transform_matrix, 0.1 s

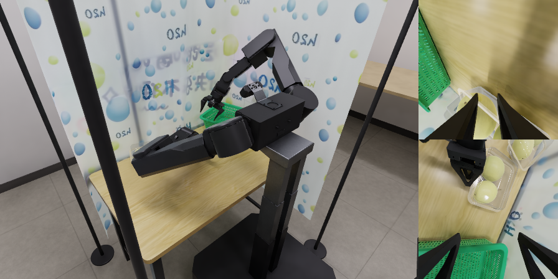R 454 -84 194, 21 41 -89, 82 41 39, 85. L 403 17 37, 31 -53 -79, -16 79 -60, 28. Camera -484 703 864, 63 -53 -56, -65 -76 0
right matrix: -0.526 0.824 0.210 0.454 0.812 0.414 0.411 -0.084 0.252 0.387 -0.887 0.194; gripper: 0.085
left matrix: -0.937 -0.165 0.309 0.403 -0.314 0.785 -0.533 0.017 -0.155 -0.597 -0.788 0.037; gripper: 0.028

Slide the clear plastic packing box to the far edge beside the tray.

right matrix: -0.526 0.824 0.211 0.454 0.812 0.413 0.411 -0.084 0.252 0.387 -0.887 0.194; gripper: 0.084
left matrix: -0.945 -0.129 0.302 0.445 -0.278 0.804 -0.526 0.041 -0.175 -0.581 -0.795 0.034; gripper: 0.029
